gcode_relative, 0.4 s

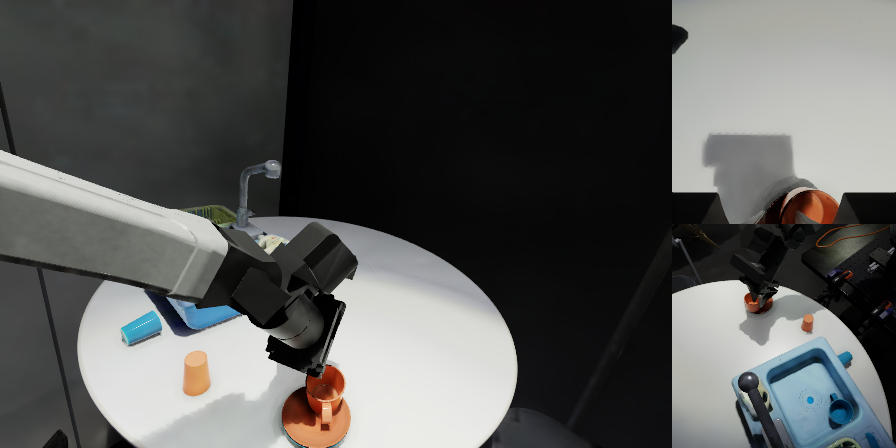R 508 -179 60, 67 4 -74, 13 -99 6, 25. Camera 193 -361 431, 82 44 -36, 52 -85 13

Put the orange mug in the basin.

G91 G1 X0.0 Y0.2 Z-0.2 A0.0 B0.0 C0.0 S25.1
